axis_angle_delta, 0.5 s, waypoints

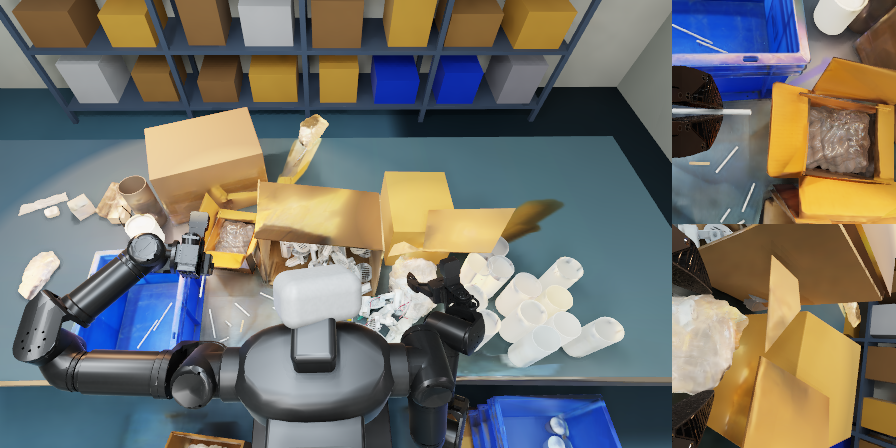R 385 -342 216, 81 19 -56, 26 -96 5, 92. L 356 343 275, 32 15 -94, -3 -99 -17, 4. Camera -189 -20 1315, 56 -3 -82, -3 -100 2

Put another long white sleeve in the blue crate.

left position: -1.3 12.7 -1.2; rotation: 0.43 -0.36 0.83 7.8; gripper: 0.0
